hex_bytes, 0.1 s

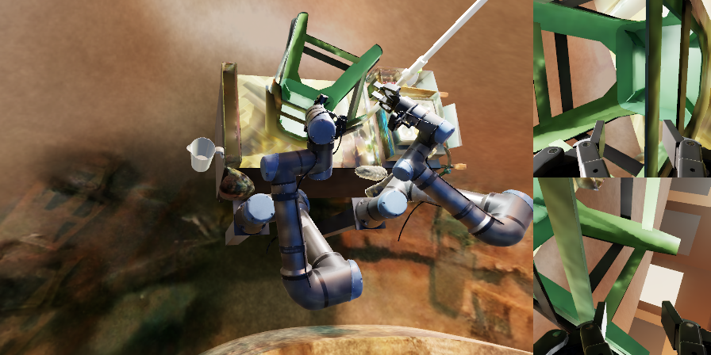R 640 942 702, -60 33 72, -38 -92 11, 50. L 380 952 586, 22 73 65, -24 69 -69, 52. Camera 2297, 20 93 30, 98 -21 0

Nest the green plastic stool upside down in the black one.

8008008008008008006C77FD7EA7F18008008006B2
